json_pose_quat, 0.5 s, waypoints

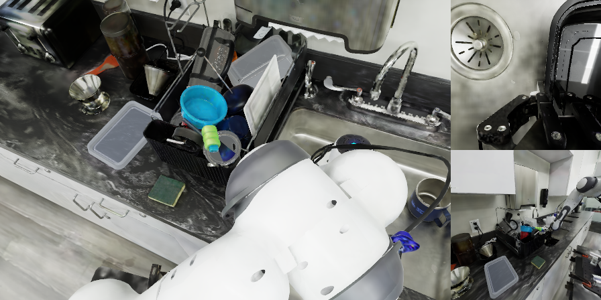R 492 -269 38, 0 0 -100, -100 9 0, 18. Camera 50 -221 1046, 48 26 -83, 27 -95 -14
{"arm": {"position": [0.492, -0.269, 0.038], "rotation": [0.000, 0.673, -0.739, 0.002], "gripper": 0.018}}

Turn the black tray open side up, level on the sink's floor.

{"arm": {"position": [0.500, -0.269, 0.070], "rotation": [0.001, 0.672, -0.740, -0.001], "gripper": 0.000}}
